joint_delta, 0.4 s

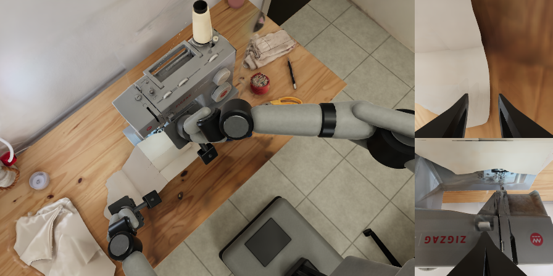R joints -77 6 -66 -61 -59 -30 -55, 613 57 266, 58 -1 -82, 1 100 0, 0. L joints -42 37 -40 -57 -32 -8 -61, 548 330 37, 14 -4 -99, -98 15 -14, 31. Camera 374 163 962, 21 -19 -96, -66 -75 0

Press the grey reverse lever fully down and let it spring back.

R514460522572453477532501 L500500500500500500500501
